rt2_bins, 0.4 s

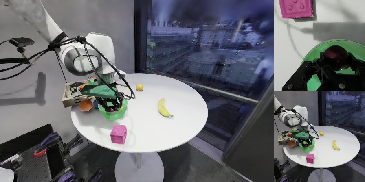R 452 -22 54, 0 1 -100, -56 83 0, 55. Camera 259 -417 400, 60 64 -48, 73 -69 -1

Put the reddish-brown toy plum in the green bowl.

0 128 128 135 127 128 128 65
